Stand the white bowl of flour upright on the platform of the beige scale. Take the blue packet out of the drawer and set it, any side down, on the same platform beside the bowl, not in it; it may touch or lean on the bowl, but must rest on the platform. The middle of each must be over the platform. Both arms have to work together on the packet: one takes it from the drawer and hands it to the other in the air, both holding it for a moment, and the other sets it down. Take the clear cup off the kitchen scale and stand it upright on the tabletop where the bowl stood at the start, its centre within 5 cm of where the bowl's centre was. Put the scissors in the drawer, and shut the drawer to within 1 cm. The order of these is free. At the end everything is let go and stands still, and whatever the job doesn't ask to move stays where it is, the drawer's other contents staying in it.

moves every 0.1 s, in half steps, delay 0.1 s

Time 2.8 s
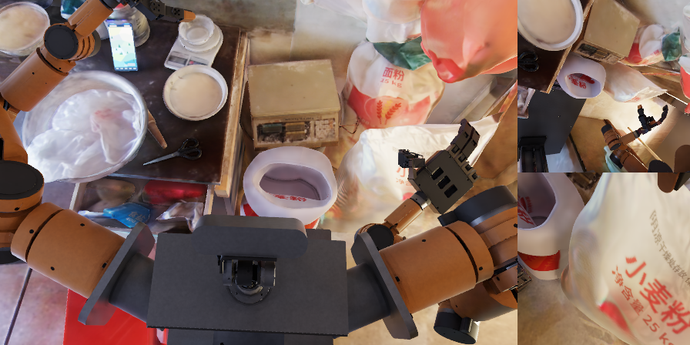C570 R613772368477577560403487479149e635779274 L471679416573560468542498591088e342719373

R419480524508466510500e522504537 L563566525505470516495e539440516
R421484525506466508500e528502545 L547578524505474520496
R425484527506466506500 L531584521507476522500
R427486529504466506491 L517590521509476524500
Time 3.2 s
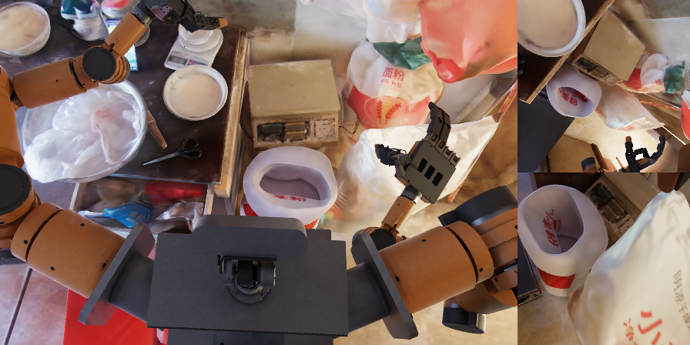C570 R595768374456571555413483454149e639779280 L481696423569572488520497598076e350712376

R431490531504466504491 L511592518507478526500e538554504
R434490537504466504493 L501596516507478526493e536572500
R436490541502464504493 L494604510503480524493
R438488543500466504492 L482602495499492524500
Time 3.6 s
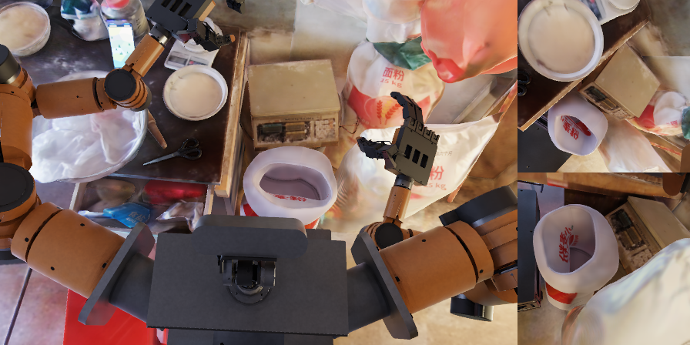C570 R579766382440568542430481431133e645778289 L481717427553585504504493600069e355719376

R438490547500466504493 L473598477493504522500e471536485
R436490547500466504493 L467598473489508523500e463532484
R438490549498466502493e518490551 L467600469487512523500
R436492549494466502491e512490552 L469600473491508526495
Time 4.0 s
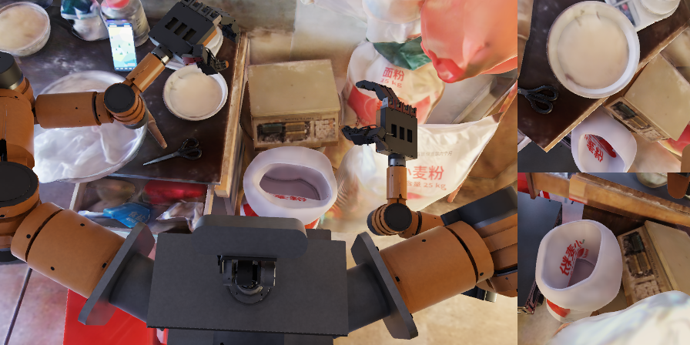C570 R564764392429567523452478415118e650776301 L475739421537593495511501599069e352723374

R436496547492466502492 L475604475493502530495
R436500545490468502491 L483590477501498532500
R436506543488470501491 L489578478507494532500e534524503
R432510541486470501490 L493558478511492530500e546532502
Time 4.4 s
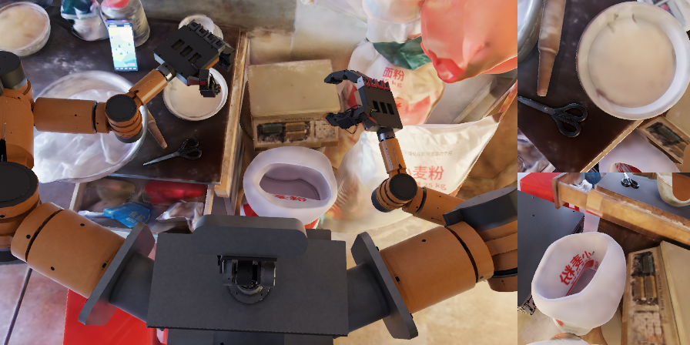C570 R549765401425566498475469408100e650772314 L470759417513599497508502600063e354724374

R428514541484472501491 L493542478515490527500
R424516541480474499487 L491530478517490527500
R420518540476476497488 L491522476517490527500
R412514544476482493486 L487518477517490527496e554542490
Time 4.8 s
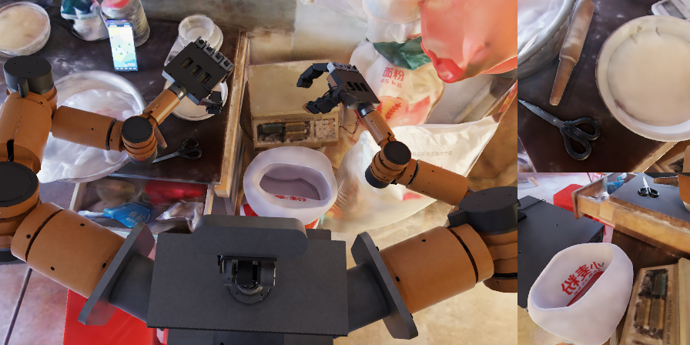C570 R532771410429564471494454412078e643766332 L467767413490599510500490599063e365730374

R408512550475486489485 L481516477515492527500e549552484
R404506552477496485492 L475520473513492527500
R404502552481506481492 L471518473515492529500
R400500546489514480500 L465518474517494529500
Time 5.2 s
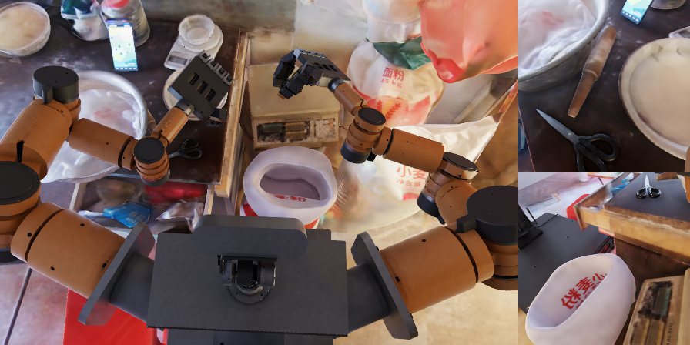C570 R512774421438566457490439421054e623755348 L461770408466592521497477597058e374738372

R402502542495522480500 L461520476515496529500e519542477
R419502530497520484500e364458496 L465520480513498525500e509544478
R439500517501516488500e395468485 L471522481509498518500
R466502507500510494500 L486508491504500510500
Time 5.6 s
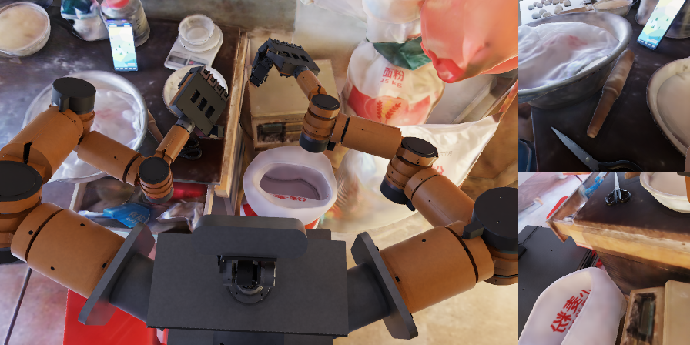C570 R496776429440572465470440426055e599746352 L453774403449581530500466594058e378743369

R490496498 L500502498
hold
hold
hold
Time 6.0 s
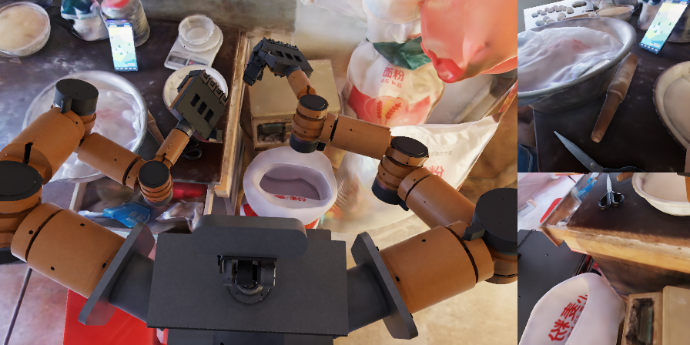C570 R494775429441573466469440426055e593744351 L453774403449580530501466594058e378744368

hold
L490520496502500502500
L482538491
L484542495502500502500
L486542501
L492538508502500502494
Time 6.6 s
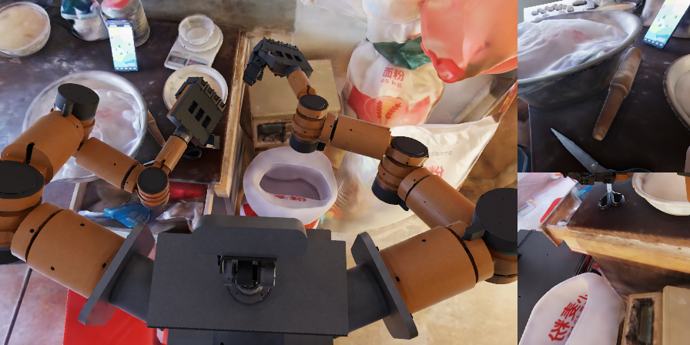C570 R494775429441573466469440426055e593744351 L450782402448580531501464593058e376746367

L497532514502500502494
L498522510500500500479
L498516508500500500480
L500512504500500500483
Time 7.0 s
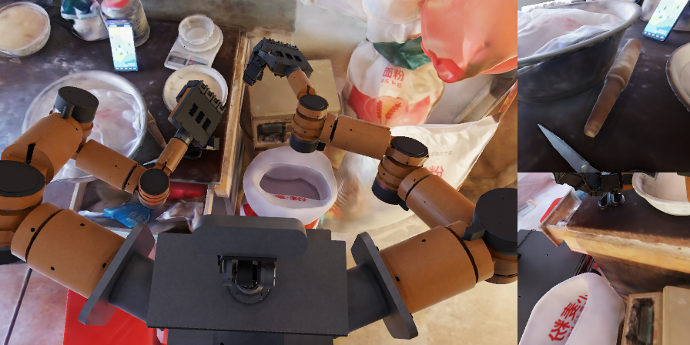C570 R494775429441573466469440426055e593744351 L449788404448579532502464593030e374748366

L500510500500500500481
L500506500500500500495
L500502500500500500492
hold
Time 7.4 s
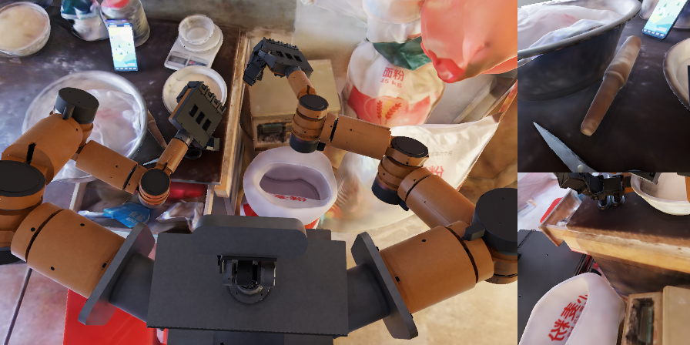C570 R494775429441573466469440426055e593744351 L449789405448579532502464593000e374748366

hold
hold
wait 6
L513500481500506500500
L526500463500512500500
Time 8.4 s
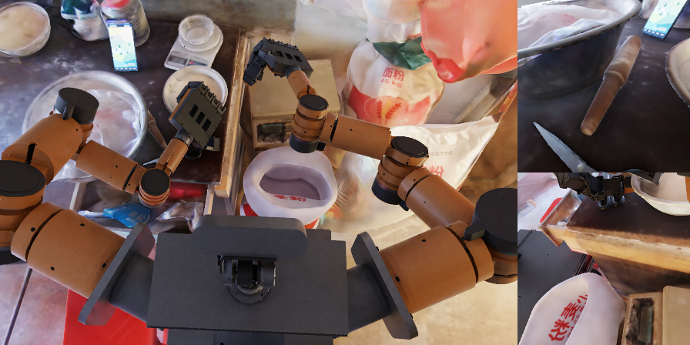C570 R494775429441573466469440426055e593744351 L450789403448579533503463593000e374749365

L532500455500514500500
L534500450500514500500
L534500450500514500500
L532500453500514500500
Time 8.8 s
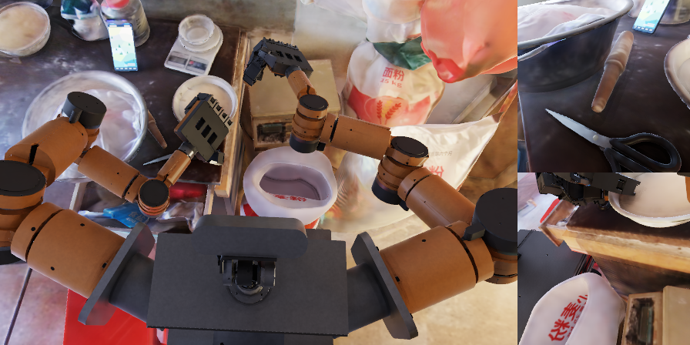C570 R494775429441573466469440426055e593744351 L458789393452579538513463592000e377751364

L530500457500512500500
L526500461500512500500
L515500479500506500500
L504500496
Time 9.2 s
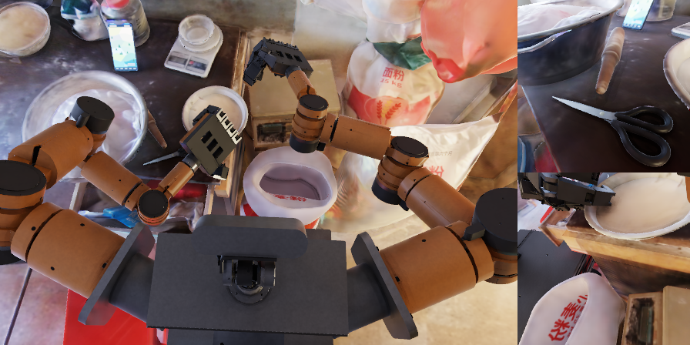C570 R494775429441573466469440426055e593744351 L463789385455579542520463591000e380752362

hold
hold
hold
R487516489500500498500
R473530477498500496500
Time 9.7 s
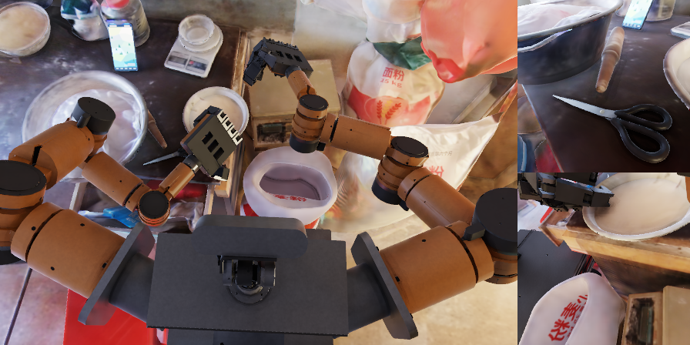C570 R493776428441573466469440426055e591744350 L463789385455579542520463591000e381753362

R465536470496500494500
R463536468496500494500
R471534475
R479534481
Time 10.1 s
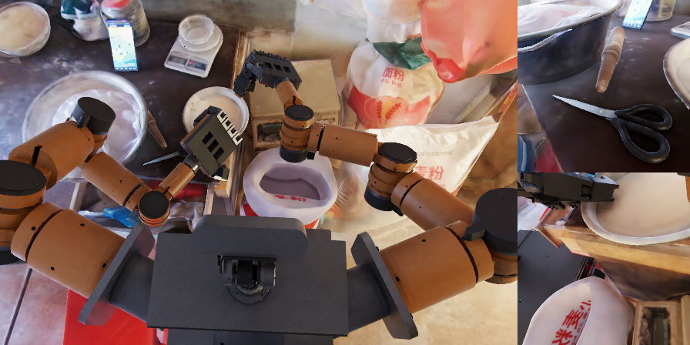C570 R486784422443574464466439428055e585744346 L463789385455579542520463591000e381753362

R485536487500500498496
R489534488
R494524492500500500478e498496500 Le502490508
R496516496500500500478e500492506 Le502490508
